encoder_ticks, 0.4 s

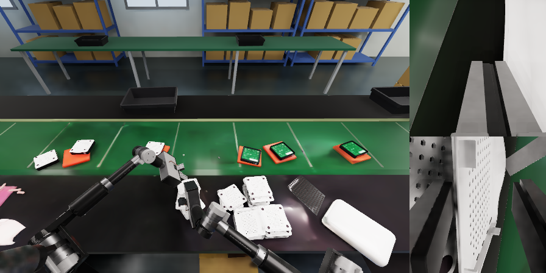R joints 122 -97 -145 -78 -14 60 -42, 573 75 50, 78 26 -57, 56 13 82, 23. L joints -117 -88 130 -76 -39 68 37, 670 100 20, 17 -54 -83, -95 -31 0, 0. Torso joints 552. Base. Head 0 42. Camera 144 -1 771, 74 0 -67, 0 -100 0
3440,939,396,1160,1889,2732,1573,23,718,1051,3526,1181,1609,2817,2469,0,552,0,0,2048,2048,2526

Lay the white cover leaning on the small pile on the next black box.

3462,931,394,1179,1896,2733,1547,16,718,1051,3526,1181,1609,2817,2469,0,552,0,0,2048,2048,2525
